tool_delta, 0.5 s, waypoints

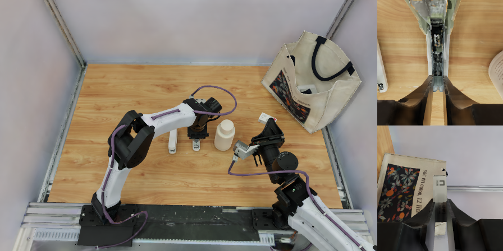R 266 735 437, -20 1 98, 0 -100 1, 15. L 27 924 483, -1 94 33, 100 1 1, 12. Camera 970, -1 86 50, 100 1 0

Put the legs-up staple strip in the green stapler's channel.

R500500500500500500497 L500500500500500500510
